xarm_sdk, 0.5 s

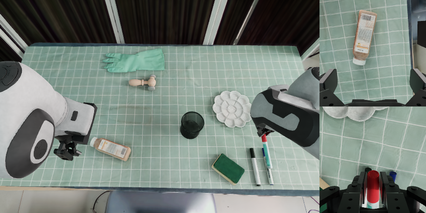R 451 -360 121, -12 3 -99, 24 -97 -6, 16. L 340 241 284, 0 -3 -100, -100 6 -1, 85. Camera 191 -7 873, 41 5 -91, 8 -100 -2
right.set_servo_cartesian([450.7, -359.5, 120.7, -176.8, 6.1, 14.5])
right.set_gripper_position(161)
left.set_servo_cartesian([339.9, 240.6, 284.1, -179.7, -1.6, -93.3])
left.set_gripper_position(849)

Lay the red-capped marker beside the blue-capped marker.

right.set_servo_cartesian([427.7, -422.2, 83.2, -178.1, 14.1, 10.4])
right.set_gripper_position(1)
left.set_servo_cartesian([352.6, 225.1, 208.3, -179.6, -1.0, -98.5])
